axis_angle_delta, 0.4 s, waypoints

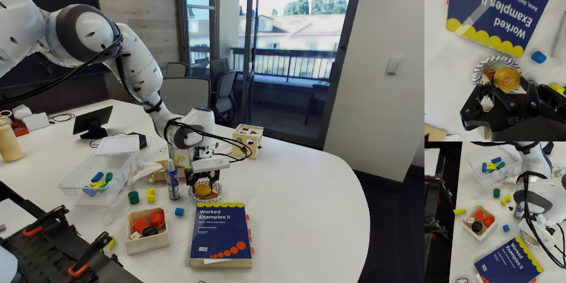R 621 -127 55, -5 1 -100, -74 67 5, 71. Camera 9 -546 638, 77 46 -44, 51 -86 -2

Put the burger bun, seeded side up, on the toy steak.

position: 2.4 -0.2 -0.7; rotation: 0.00 -0.69 -0.72 3.6; gripper: 3.1
